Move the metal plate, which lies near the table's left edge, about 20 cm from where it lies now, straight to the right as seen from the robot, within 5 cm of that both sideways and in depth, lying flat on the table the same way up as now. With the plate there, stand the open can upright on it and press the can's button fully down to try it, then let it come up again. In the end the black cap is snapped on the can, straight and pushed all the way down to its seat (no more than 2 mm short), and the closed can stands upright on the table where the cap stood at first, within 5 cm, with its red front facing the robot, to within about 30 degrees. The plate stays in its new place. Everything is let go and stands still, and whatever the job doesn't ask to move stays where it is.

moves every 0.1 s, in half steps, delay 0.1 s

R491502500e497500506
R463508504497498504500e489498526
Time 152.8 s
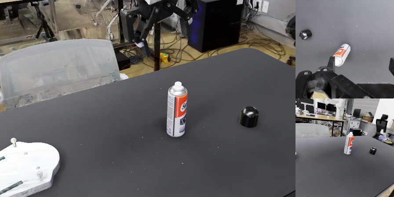C532 R512568405522596516414527456088e581472314

R422518507497498508500e474496557
R372530511494498514500e454496592
R328548512491498518500e430502625
R294570509488500520500e402514649
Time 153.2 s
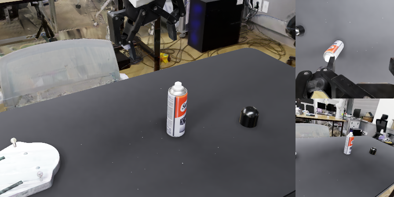C532 R502570404517597516414523454088e578472320

R272596505485504519500e376532663
R261620497484506517500e352554662
R260642487483508516500e336578652
R325608495489508508500e375566611
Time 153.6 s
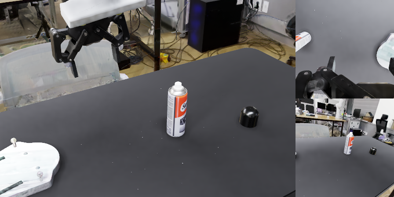C532 R471582401506599509413510452088e565475338

R337616487490508507500e374580591
R345620480492510506500e376590574
R343628468495510507500e375600559
R354634459496510505500e378604547
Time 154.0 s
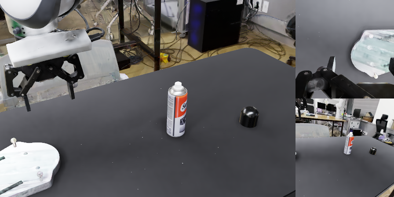C532 R448600396502600502411503454088e547485352

R380620466497508504500e395596533
R414588482499506503500e423574521
R447548503503506501500e455546513
R471514518505504502500
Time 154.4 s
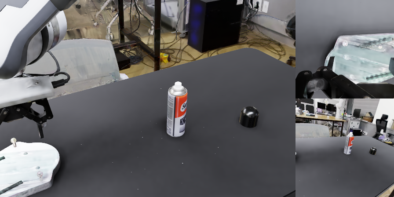C532 R432618388501600497410499456088e533497357

R484496522505504502500
R491490518505504502500
R496492514
R499494512
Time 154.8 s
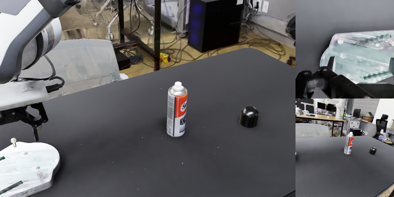C532 R429619389500600498410499457088e531499358

R500496509
R501498506
hold
hold
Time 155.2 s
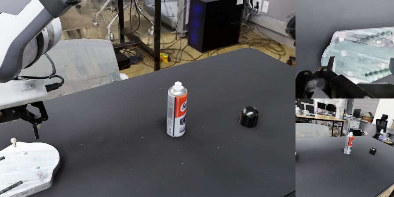C532 R429619390500600499409499458088e531499358

hold
hold
hold
hold
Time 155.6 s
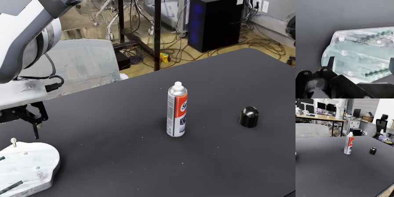C532 R429619390500600500409500458088e531500358

hold
hold
R518522500500500500474
R535548497500498500474
R546562496500498500477
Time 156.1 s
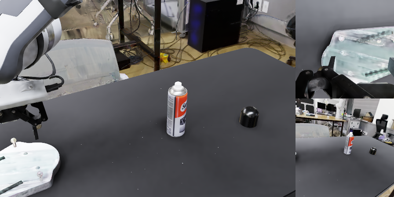C532 R430620390499600500409499458081e531500358

R551578493499498498467
R551584493499500498477
R542576494500500500481
R528572494498500501487
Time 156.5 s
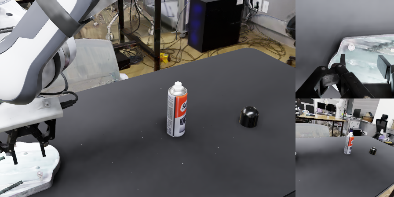C532 R436630390500600501409500458051e531500358

R516566496
R507558496
R504546498
R501540497
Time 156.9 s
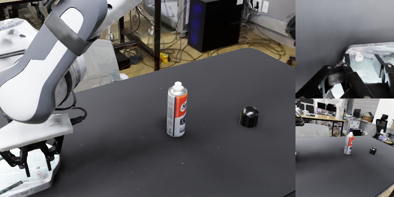C532 R439638390500600500409500458043e529503360

R499534498
R499532498
R497530499
R497526499
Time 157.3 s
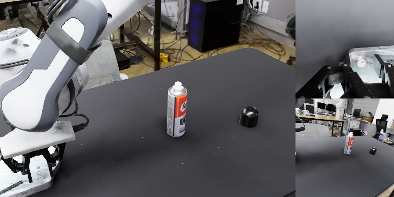C532 R439642389500600500409500458043e528505361

R496520500
R496514500
R496512500
R496510500
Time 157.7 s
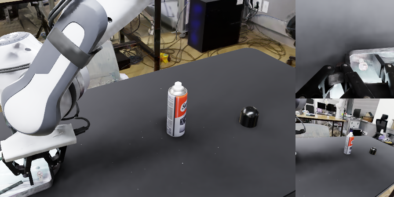C532 R440644389500600500409500458043e527506361

R496510500
R496510500
R496508500500500500460
R496504500500500500460
R496502500500500500461
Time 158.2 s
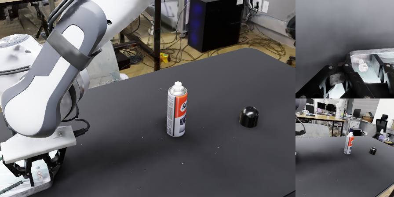C532 R439645389500600500409500458035e527506361

R500500500500500500471
R502500499499500498480
R502500499499500498486
R502500499499500498486
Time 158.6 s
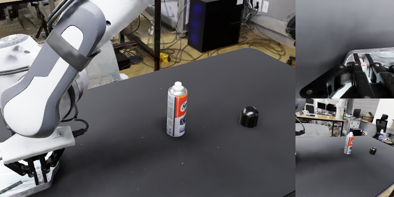C532 R439645390500600500409500458015e527507361

R502500499499500498486
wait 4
R502494499
R502486499
R502486499
R502486499
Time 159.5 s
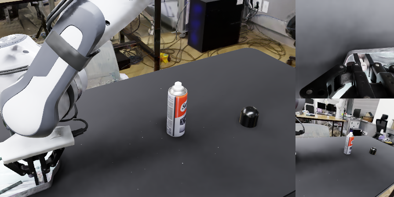C532 R439645390500600500409500458015e527507361

R502486499
R502486499
R502486499
R502486499
R502486499
R502486499
R502486499
R502488499
R502488499
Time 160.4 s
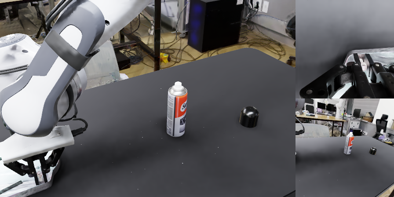C532 R439645390501600500409501458015e527507361

R502488499
R502488499
R500490500
R500490500
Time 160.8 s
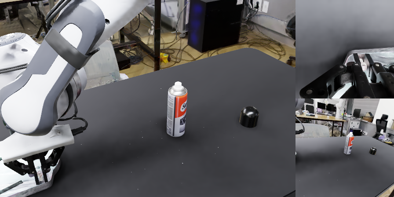C532 R439644389501600499409501458015e527507362

R500492500
R500494500
R500496500
hold
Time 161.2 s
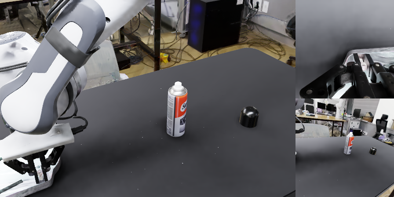C532 R439644389501600500409501458015e527506361

hold
hold
R496500500
R496500500
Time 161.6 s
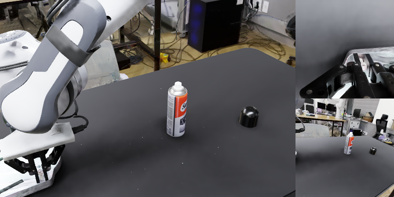C532 R440643389501600500409501458015e528506361

R496502500
R496500500
R496500500
R502500504
R508500507
R521500514
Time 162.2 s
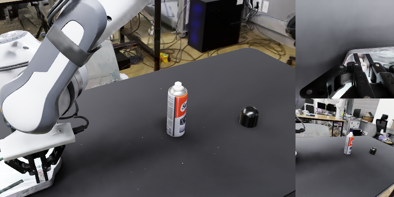C532 R440643389501600500409500458015e528505361

R534500521
R550500530
R563500537
R577502543
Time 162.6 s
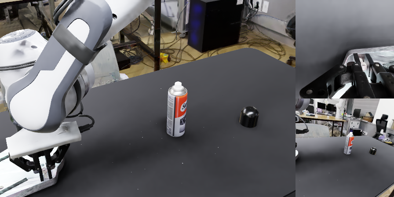C532 R442643391499600500409499458015e529504362

R585502545
R592502546
R595502547
R598502548
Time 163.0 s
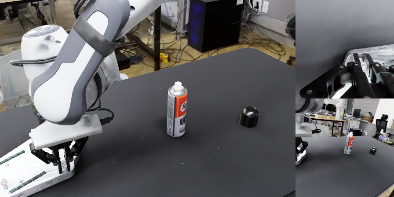C532 R452643398499600500409499458015e534501364

R599502547
R600502549
R599502550
R596500549
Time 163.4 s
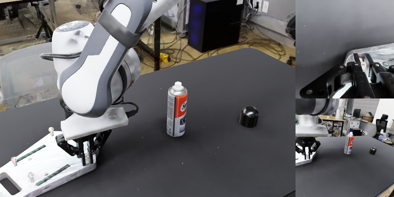C532 R465643405499600499409499458015e540498367

R594500550
R590500545
R584500544
R572500537
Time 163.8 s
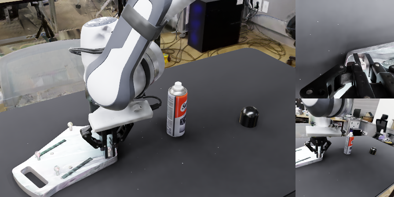C532 R478644412499600499409499458015e546495369

R560500532
R526502516502500499540
R498506501502498499540
R488506495502498499540
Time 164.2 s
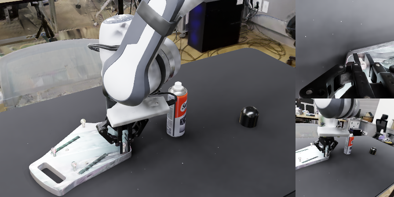C532 R485643416499600500409499459021e549493370

R493516488498498496530
R501486484495500496525
R505450484494500494516
R508412485494500494510
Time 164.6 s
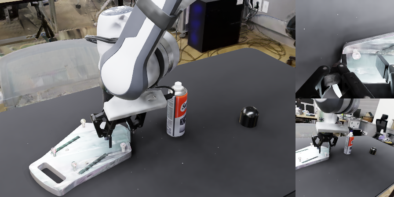C532 R483638417497600502409498458056e551490367

R512386485494498494500
R525380491494494494507
R535384497494492492505
R549408508494478492513
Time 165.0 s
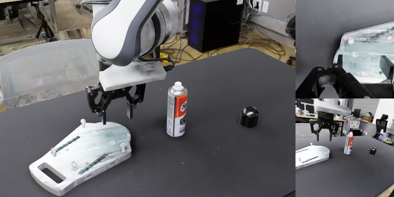C532 R483618417497600503409498458066e558482358

R558428519494464492509
R568456530493456495516
R572474537493454495509
R556496529493464495507
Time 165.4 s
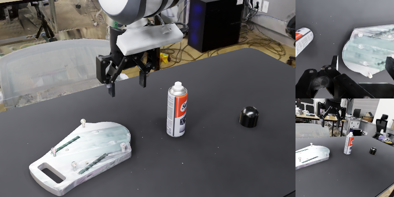C532 R491602422498600503417500445083e565477349

R558508533493470495500
R561514538493472495500
R563516542493474495500
R572522550491476496500
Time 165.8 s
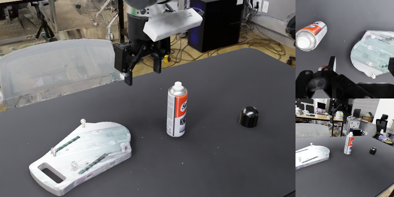C532 R500598427498600504426501433086e569475346

R575526553491478496500
R573530552491478496500
R552532538491484496500
R542532532491486496500
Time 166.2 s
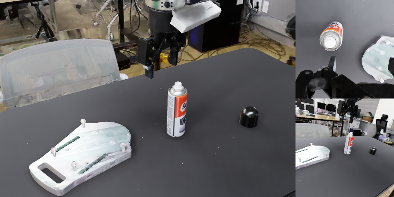C532 R511598435498600503433501425086e571475347

R532534526491488496500
R527534526492488497500
R527534526492490497500
R523534526492490497500
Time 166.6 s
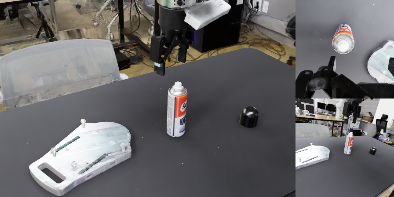C532 R517598439498600503437502422086e572475348

R519536524492492497500
R514536522492494497500
R511536521492494497500
R511536521492494497500
